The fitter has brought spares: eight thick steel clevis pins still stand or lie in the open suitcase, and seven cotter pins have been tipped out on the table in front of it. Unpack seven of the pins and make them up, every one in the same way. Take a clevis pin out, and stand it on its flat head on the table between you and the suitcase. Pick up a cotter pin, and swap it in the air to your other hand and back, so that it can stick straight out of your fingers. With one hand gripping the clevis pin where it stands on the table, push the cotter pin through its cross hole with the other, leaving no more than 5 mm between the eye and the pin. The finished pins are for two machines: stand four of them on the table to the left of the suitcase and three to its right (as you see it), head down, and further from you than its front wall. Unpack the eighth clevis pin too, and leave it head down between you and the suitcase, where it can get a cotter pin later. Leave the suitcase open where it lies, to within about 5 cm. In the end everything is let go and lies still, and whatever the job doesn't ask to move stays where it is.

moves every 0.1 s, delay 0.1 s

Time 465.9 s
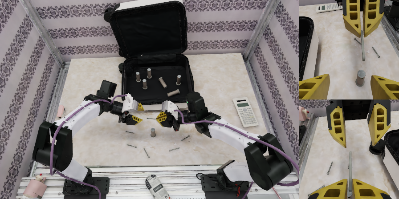C557 R497702355407535513514500599003 L483704360589544491489503401044

L508497489494503496500
L509497490495502496500
L510497490495502496500
L510498490495502497500
L505500491495502497500
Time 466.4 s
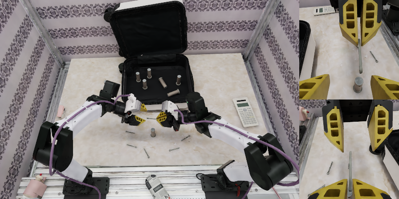C557 R497702355407535513514500599003 L486703359590543490488501401044

L502501491495502498500
L500502492496502498500
L500502491496502498500
L500502491496502498500
L500502491495502498500
L500502491495502498500
L500503492496502498500
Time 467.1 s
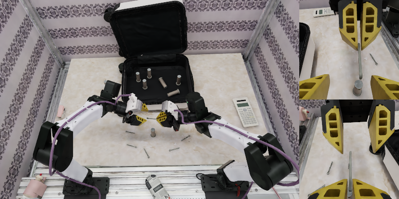C557 R497702355407535513514500599003 L487702359590542489488501401044

L500503493497501499500
L500502496
hold
hold
hold
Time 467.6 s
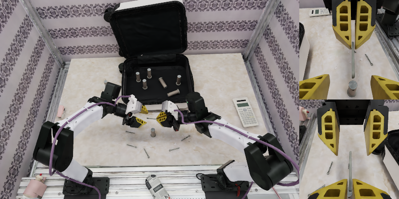C557 R497702355407535513514500599003 L487703357590540486486497401044

hold
L501498500501500501478
L501498498501501502478
L502498498501501502489
L501497498501500503500
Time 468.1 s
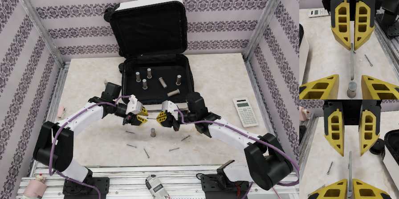C557 R497702355407535513514500599003 L488703356590540486486497401023

L500497499501500503500
L499497501501499503500
L498497502501499503500
L498497502501499503500
L498497502502499503500
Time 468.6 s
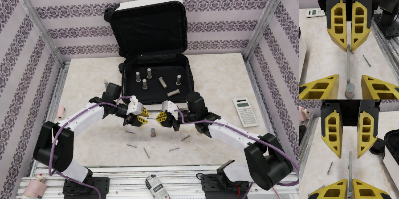C557 R497702355407535513514500599003 L488703355590540484485496401023

L499496503502499502500
L500496503503499501500
L500496503
L500497501
L500496501
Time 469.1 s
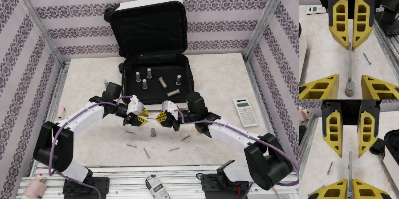C557 R497702355407535513514500599003 L488703356589543485486496401023

L500496500
L500496500
L500498500
hold
hold
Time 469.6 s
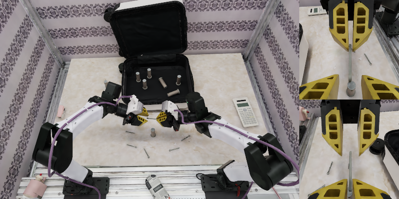C557 R497702355407535513514500599003 L488703356589543486486497401023

hold
L500500500500500500477
L500500500500500500477
L500500500500500500494
hold
hold
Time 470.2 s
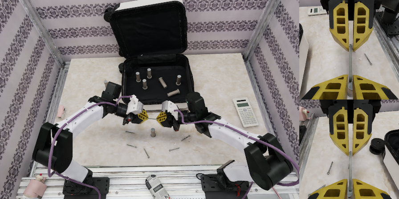C557 R497702355407535513513500599003 L488703356589543486486497401003

hold
R500500500501500500528
R500500500501500500528
R500500500501500500519
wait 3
R506503500500499499500
R512506500500498498500
R515515498500495497521 L494502500500498498498
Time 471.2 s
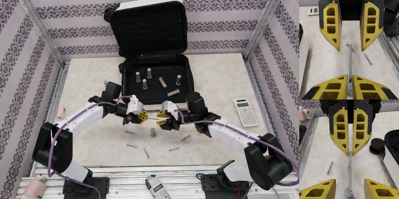C557 R498702355407535513513499599029 L488703356589543486486497401003

R517523496498493496521 L487505500500495497498
R511531492497491495511 L479513499500492495498
R506536489496490494500 L473521500499489493498
R502534488496490495500 L476529501498487492498
R501530489496492496500 L481531502499487490498
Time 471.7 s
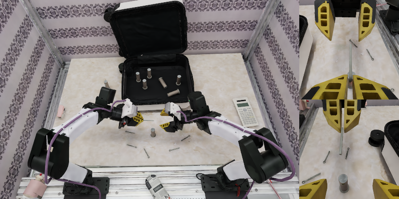C557 R501710357408539509508497600050 L481707355591541494494499400003

R501524490496493497500 L486529503500488490498
R501520490497494498500 L489524506502488489498
R501514490497495499500 L494511508503492491498
R501512491497495500500 L495510507503493492498
R501512491497495500500 L494513506501493493498
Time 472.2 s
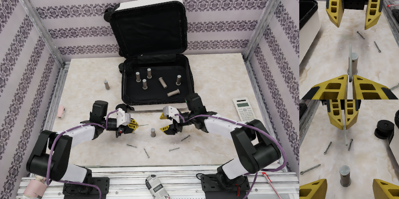C557 R501717356410543504503497600050 L476717355594533508508499400003

R501511491497496500500 L494517501498494495498
R500510492497496500500 L494518500497495495498
R500510492497496500500 L494514501498495496498
R500509492497496500500 L494513500498496497498
R500509492497496500500 L494514499497496497498
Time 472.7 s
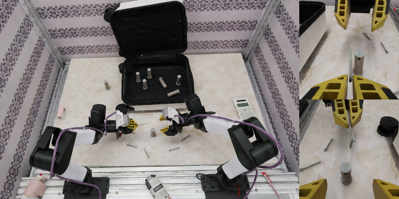C557 R501720356410544502502498600050 L475721356595529514514501401003

R500508492498496500500 L494514499497496497498
R500508493498497500500 L494515498496496498498
R501506493498497501500 L494514497496496498498
R501504493498497501500 L494513498497496498498
R501504493497497501500 L493517497496495498498
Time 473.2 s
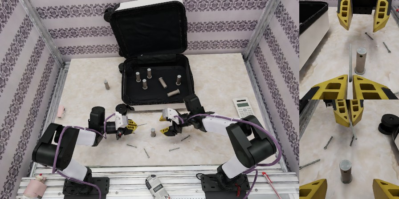C557 R501722356410544502501497600050 L474723356595526516516501401003

R501505492497497501500 L492518497496495498498
R501505492496497501500 L493514498497496498498
R501504492497498500500 L494509499498496499498
R501503494 L496507499498497499498
R501503495 L496508497497497499498
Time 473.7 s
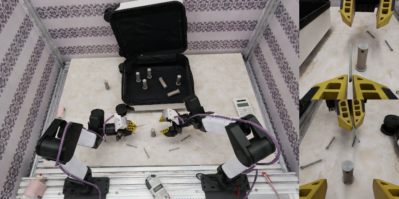C557 R501722355410544500499498600050 L473725356595524518518501402003

R502503496 L495509496496497500498
R502503496 L495511496495497500498
R502503497 L496509497496498500498
R501502498 L497506500498498500498
L499502500
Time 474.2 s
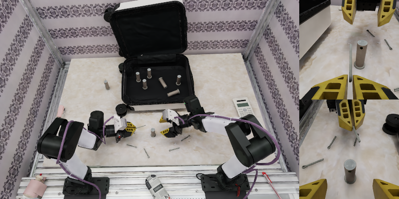C557 R501723355410544499498499600050 L473727355595524519520498402003

hold
hold
hold
hold
hold
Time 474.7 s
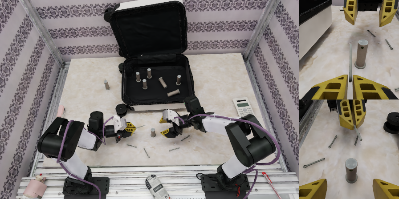C557 R501723354410544498498500600050 L472727356595524520521498402003

hold
R495505501 L500502499499501501498
R490511501 L501503499499502501498
R486516502 L501505498499504502498
R484518503 L502506497499505502498
R485514506 L503505498500505502498
R486510508503503501500 L504503499500506501498
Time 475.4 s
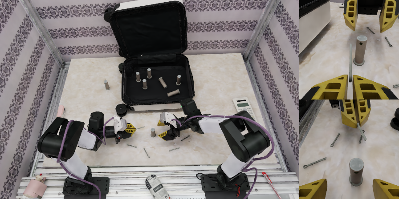C557 R498728352411545495496503600050 L472729355595526519520497402003

R487508509504503501500 L505501499501506501498
R488507508503503501500 L506501499501507501498
R489507508503502501500 L506500498501507501498
R489506507503502500500 L507500498501507500498
R490507507503502500500 L508499497500506500498
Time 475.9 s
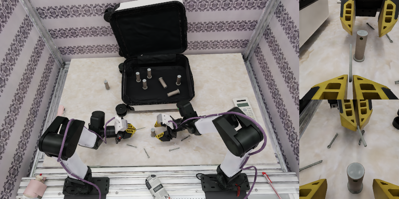C557 R495731353410544495496502600050 L472731355594529517519497402003

R489505507503503500500 L508499496500506499498
R491503508503503501500 L509497498501506499498
R493501508503503501500 L509496499501505499498
R495501507503503501500 L509495500502505499498
R495501507503502500500 L508495500502504499498
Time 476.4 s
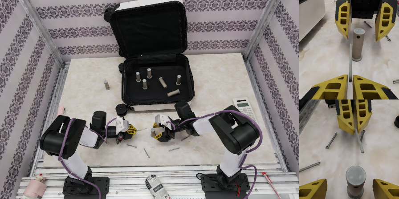C557 R493732353410544496496502600050 L473732354594530515516496401003

R496502506502502500500 L507495501502503499498
R496502505502502500500 L507495502502503499498
R496501505502502500460 L506495503502503499498
R497499504502501500460 L506495503502503499498
R499499503501501500469 L505494504502502499498
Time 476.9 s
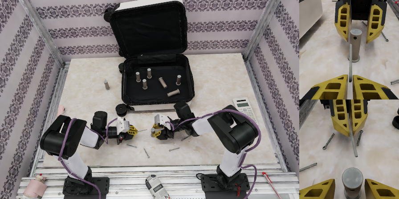C557 R492733354410544498498501600025 L474732353595530513515496401003

R499499502501500500481 L505494504502502499498
R499499501501500500481 L504495503
R499499501501500500481 L503498501
R499503501501500499490 L502499499
R500506501500500497490 L501500498
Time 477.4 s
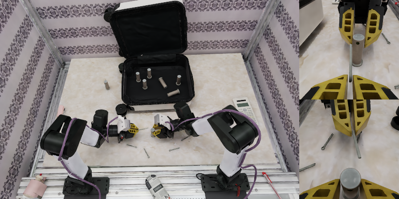C557 R492733354410544498498500600020 L475731355595529513514499401003

R500506501
R500506501
R501506501
R501506501
R501506500
R501506501
R502506500
R502506500
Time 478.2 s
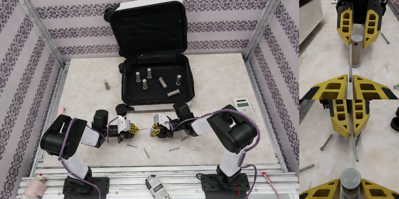C557 R491733355410544498498499600019 L476731354595529512514498401003

R503506499
R503506499
R503505498
R503504499
R502504499 L501500499
R502504499 L501500497
R502504499 L502500497
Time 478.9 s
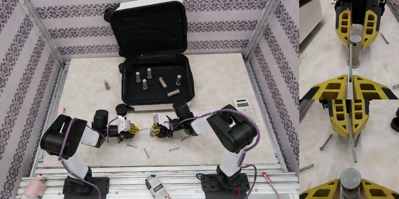C557 R491733355410544498497499600019 L476731354595529512513498401003

R502504499 L502500497
R502504499 L502500498
R502504499
R502504499
R502504499
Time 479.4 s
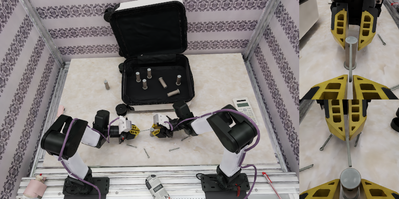C557 R491733355410544498497499600019 L477731353595529510512496401003

R502504499
R502504499 L498501500
R502504499 L498502499
R502504499 L498503499
R502504499 L499502501
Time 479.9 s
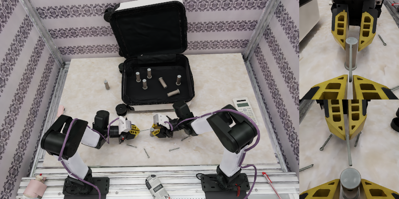C557 R491733355410544498497499600019 L477730353595528511512498401003

R502504499
R502504499
R502504499
R502504499
R502504499 L501501499497500499498
R502504499 L504501499495499499498
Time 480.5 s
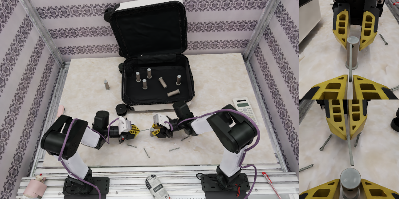C557 R491733355410544498497499600020 L477731353595529512513498401003

R502504499 L505502499495499499498
R502504499 L506502499496499500498
R502504499 L504503499
R502504499 L505503499
R502504499 L505504498
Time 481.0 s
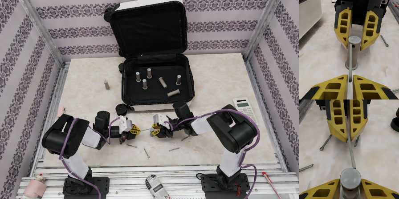C557 R491733355410544498497499600020 L477731353595529513516493401003

R502504499 L504505497
R502504499 L503504496
R502504499 L503503494
R502504499 L503502492500503499498
R502504499 L503503491500503499498
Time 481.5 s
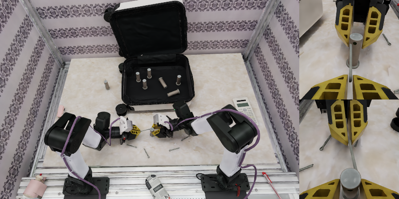C557 R491733355410544498497499600020 L477733354595529515517494402003

R502504499 L504502489499503499498
R502504499 L504501487499503499498
R502504499 L504499488499504499498
R502504499 L505497490500504499498
R502504499 L505495493500504499498
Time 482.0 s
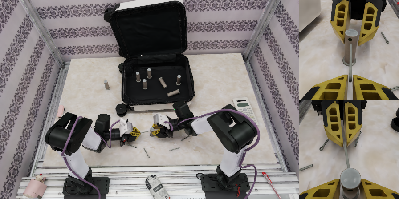C557 R491733355410544498497498600020 L477734352594530515518493402003

R502504499 L505495494500504499498
R502504499 L504495494500503499498
R502504499 L504495494500504498498
R502504499 L500500500500500500498
R502504499
R502504499
R502504499
R502504499
R502504499
R502504499
R502504499
R502504499
R502504499
R502504499
R502504499
R502504499 L499501501503502498498
R502504499 L497502502506504496498
R502504499 L494502502506504496498
R502504499 L491499501506504497498
R502504499 L491487507506502497498
R502504499 L493479510504502498498
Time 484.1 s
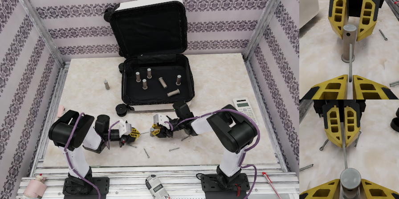C557 R491733355410544498497498600020 L476735352595528513515494401003

R502504499 L497481508503502499498
R502504499 L500485506503502499498
R502504499 L501496501
R502504499 L502500499
R502504499
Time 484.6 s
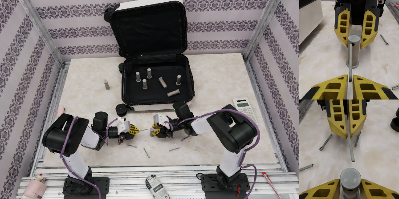C557 R491733355410544498497498600020 L476731353595526514515498401003

R502504499
R502504499
R502504499
R502504499
R502504499
R502504499
R502504499
R502504499
R502504499 L501500500
R502504499 L502500500
R502504499 L503501499
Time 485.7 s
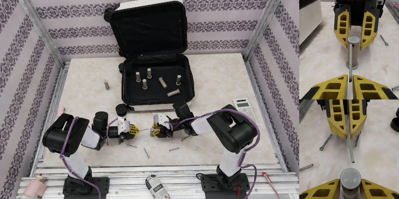C557 R491733355410544498497498600020 L476731353596526513514498401003

R502504499 L502501500
R502504499 L502501500
R502504499
R502504499
R502504499
R502504499
R502504499
R502504499
R502504499
R502504499
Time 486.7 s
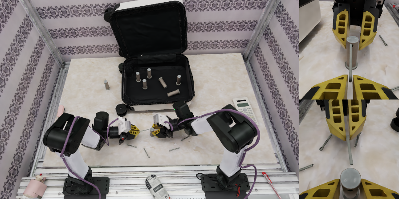C557 R491733355410544498497498600020 L477731353596526512514497401003

R502504499
R502504499
R502504499
R502504499 L501501500
R502504499 L504501500501500500498
R502504499 L506501501
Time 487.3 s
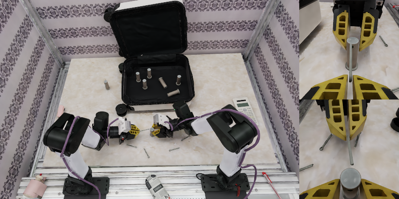C557 R491733355410544498497498600020 L477731353596526512513498401003

R502504499 L506501501
R502504499 L505501501
R502504499 L506502501
R502504498 L504502499
R501504498 L502503498
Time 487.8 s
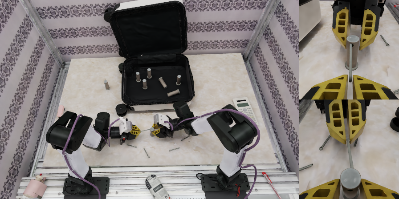C557 R491733355410544498497498600020 L478732354596526513514497401003

R501504497 L501502496
R501504497 L500503495
R501504497 L498503493
R501504497 L498503491
R501504497 L498503489
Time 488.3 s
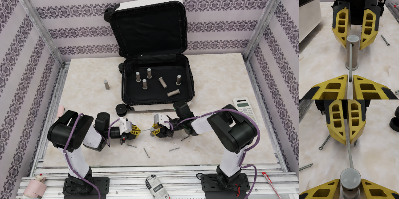C557 R492733355410544498497498600020 L478732354596525513514498401003

R501504497 L499502488
R501504497 L500502489
R501504497 L501501489
R501504497 L501501489
R501504497 L501502489
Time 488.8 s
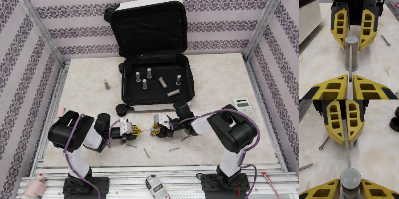C557 R492733355410544498497498600020 L479732353596525514515501401003

R501504497 L501503489
R501504497 L502503489
R501504497 L500500500500500500498
R501504497 L500500500
R501504497
